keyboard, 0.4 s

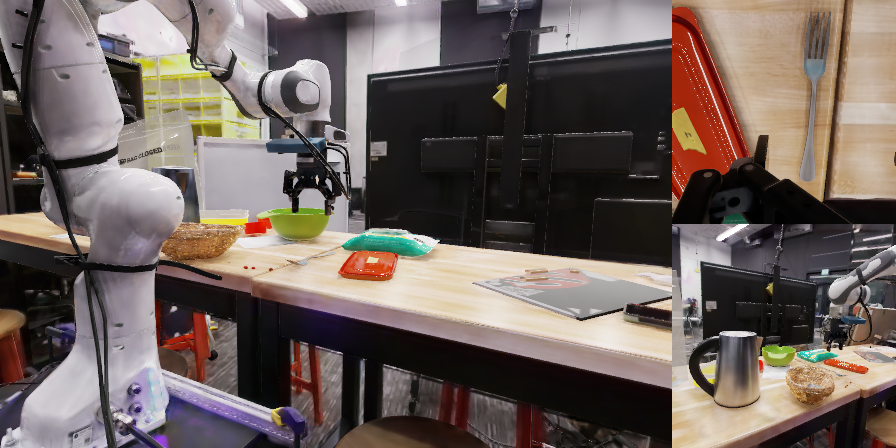R -58 122 975, 0 100 0, -87 0 49, 89. Camera 238, 0 15 99, 100 -1 0

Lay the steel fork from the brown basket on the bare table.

-
